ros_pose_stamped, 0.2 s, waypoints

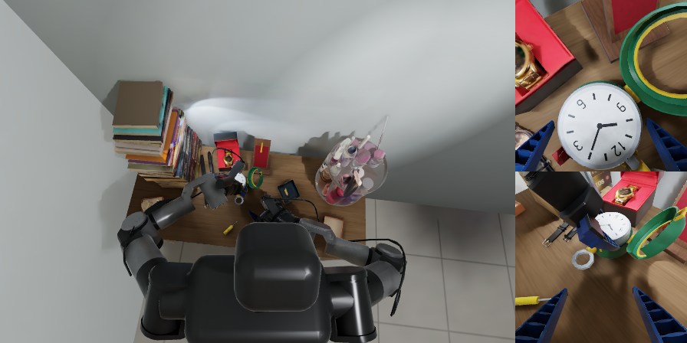R 302 -2 96, 51 60 -62, 69 -71 -11, 75. L 415 97 54, 39 -24 -89, -52 -85 0, 100. Camera 70 10 1239, 32 -1 -95, 1 -100 1
right_pose: {position: {x: 0.3022, y: -0.0023, z: 0.0962}, orientation: {x: -0.842, y: -0.316, z: -0.383, w: 0.210}}
right_gripper: {position: 0.0747}
left_pose: {position: {x: 0.4153, y: 0.0967, z: 0.0540}, orientation: {x: 0.935, y: -0.262, z: 0.229, w: 0.066}}
left_gripper: {position: 0.1001}

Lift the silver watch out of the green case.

right_gripper: {position: 0.0753}
left_pose: {position: {x: 0.4164, y: 0.0961, z: 0.0559}, orientation: {x: 0.934, y: -0.264, z: 0.231, w: 0.066}}
left_gripper: {position: 0.0978}
